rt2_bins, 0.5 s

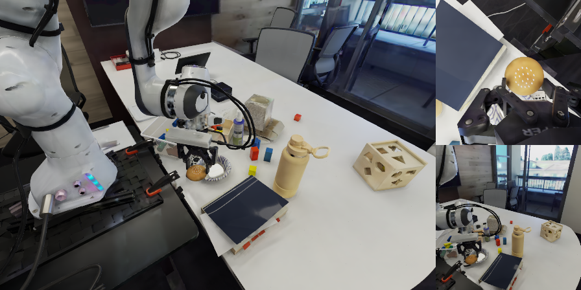R 303 -95 134, -17 -20 -96, -61 79 -5, 71. Camera 81 -543 684, 43 62 -66, 82 -57 0

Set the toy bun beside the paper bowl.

0 127 127 84 128 128 110 165
